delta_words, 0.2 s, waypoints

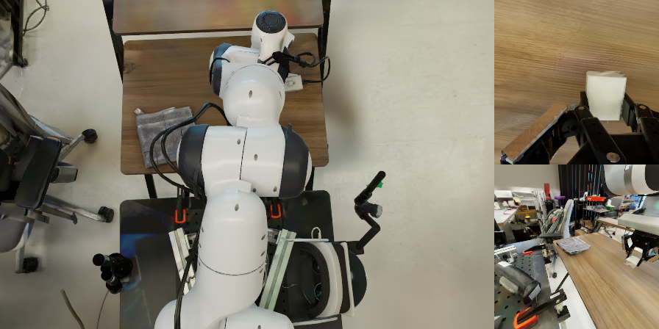R 44 1235 564, 0 100 0, -98 0 -20, 38. Camera 1297, -1 97 25, 100 1 0

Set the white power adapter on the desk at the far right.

R right 37 down 3 away 21 ccw 2 close 38
